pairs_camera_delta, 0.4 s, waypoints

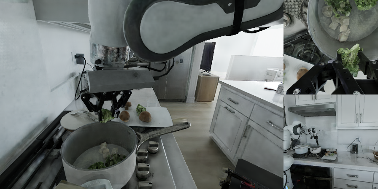R -108 65 418, -17 84 51, -89 10 -45, 32. Camera 408, 5 -93 -35

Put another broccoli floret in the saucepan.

position x=-17 y=+55 z=-13 rotation rx=+5.5 ry=-12.7 rz=-3.1 grip=-19
